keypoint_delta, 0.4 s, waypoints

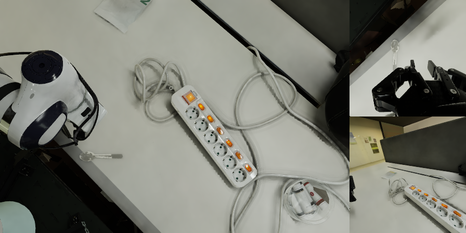R -226 938 237, 0 100 -3, -7 3 100, 36. Camera 1039, 0 97 26, 100 0 0

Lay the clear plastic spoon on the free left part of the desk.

R512518436498502514500498505
